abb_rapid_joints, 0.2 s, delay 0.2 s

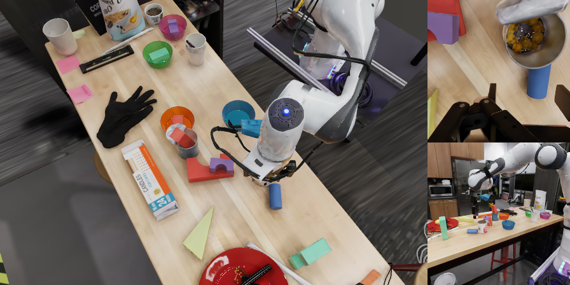R joints 34 21 -15 -100 9 122 -31, 611 235 126, 0 4 -100, -72 69 3, 68. Camera 934 366 976, -31 -33 -89, -74 68 0
MoveAbsJ [34.1,21.5,-15.4,-99.7,8.5,121.7,-31.1], vmax, fine, tool0;
g_MoveTo 68.3;

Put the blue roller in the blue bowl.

MoveAbsJ [36.8,25.3,-14.3,-97.4,6.7,122.5,-26.1], vmax, fine, tool0;
g_MoveTo 68.4;
